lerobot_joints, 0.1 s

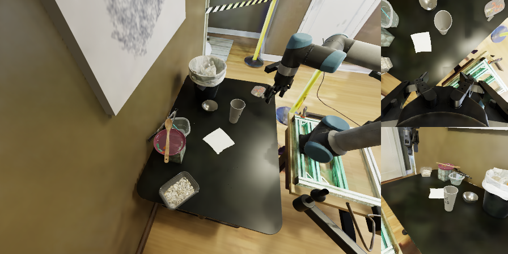R joints -204 -116 117 -89 -90 19, 323 0 391, -4 1 -100, -68 -73 1, 85. Camera 515 747 985, 20 -59 -79, -95 -32 -1
{"j1.pos": -204.3, "j2.pos": -116.2, "j3.pos": 117.2, "j4.pos": -88.7, "j5.pos": -90.2, "j6.pos": 18.8, "grip.pos": 100}

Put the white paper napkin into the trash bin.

{"j1.pos": -203.6, "j2.pos": -115.0, "j3.pos": 117.3, "j4.pos": -90.1, "j5.pos": -90.3, "j6.pos": 17.0, "grip.pos": 100}
